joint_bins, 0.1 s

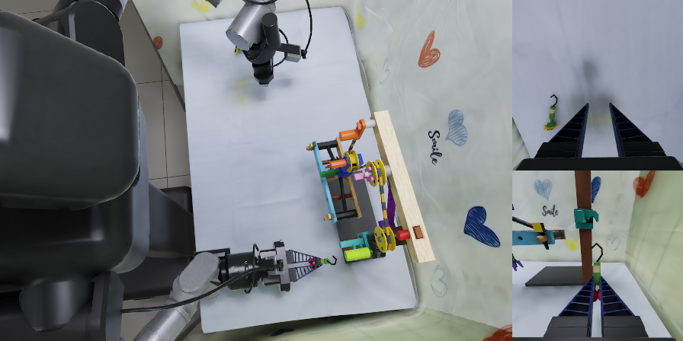R joints 0 -30 48 -92 96 50 30, 409 -188 107, 100 1 0, 1 -100 4, 13. L joints -39 81 -57 -104 67 57 55, 351 377 74, 20 3 -98, -10 -99 -5, 41. Camera 254 -169 970, 3 27 -96, 99 -12 0

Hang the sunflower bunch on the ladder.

128 128 128 128 128 128 128 0 128 129 128 142 142 130 149 103
